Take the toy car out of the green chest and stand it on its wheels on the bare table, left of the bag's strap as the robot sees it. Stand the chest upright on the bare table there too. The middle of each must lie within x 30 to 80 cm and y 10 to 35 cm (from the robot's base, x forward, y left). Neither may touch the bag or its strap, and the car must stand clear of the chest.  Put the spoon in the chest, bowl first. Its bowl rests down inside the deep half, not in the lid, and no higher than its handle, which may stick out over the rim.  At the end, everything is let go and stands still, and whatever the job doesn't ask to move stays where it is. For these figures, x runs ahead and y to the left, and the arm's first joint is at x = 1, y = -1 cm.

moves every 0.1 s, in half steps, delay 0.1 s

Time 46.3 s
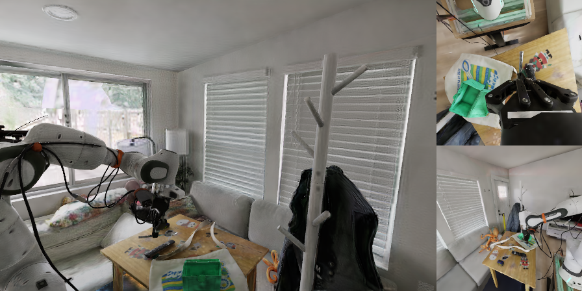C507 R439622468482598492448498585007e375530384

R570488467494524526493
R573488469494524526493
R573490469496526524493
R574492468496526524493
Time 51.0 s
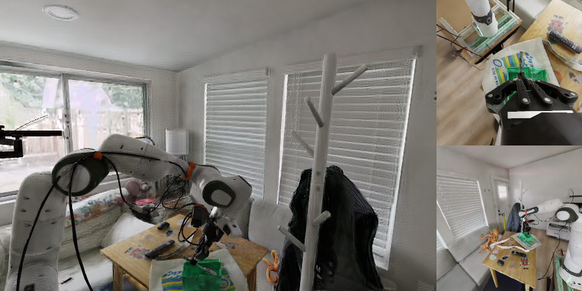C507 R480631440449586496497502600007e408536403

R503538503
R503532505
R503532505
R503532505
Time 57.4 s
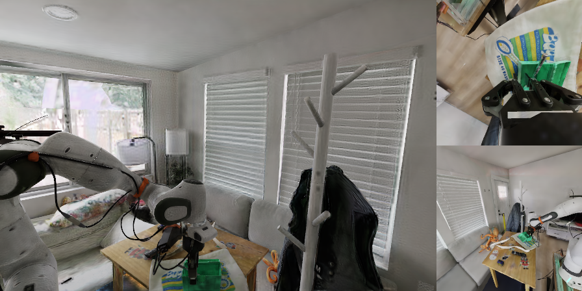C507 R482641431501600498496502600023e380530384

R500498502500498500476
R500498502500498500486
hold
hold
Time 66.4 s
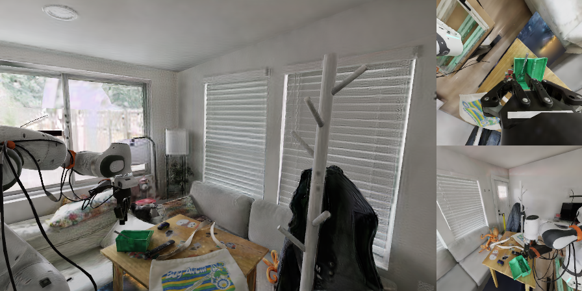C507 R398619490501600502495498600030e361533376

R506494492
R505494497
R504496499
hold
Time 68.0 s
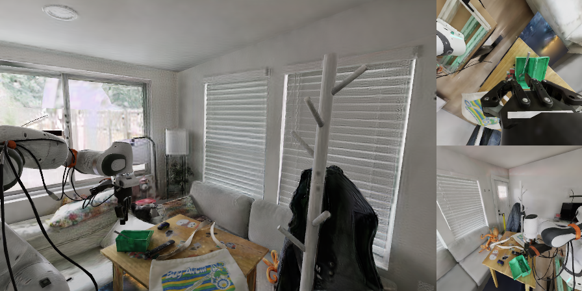C507 R399618489500600500496500600030e362533376

hold
hold
hold
hold
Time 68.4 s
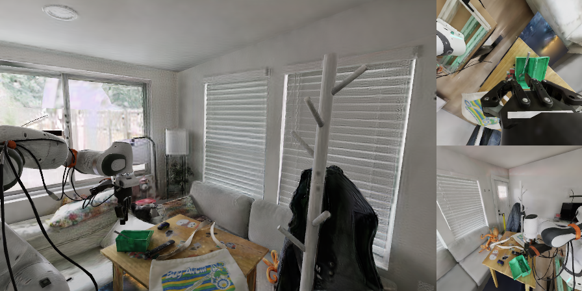C507 R399618489500600500496500600030e362533376

done
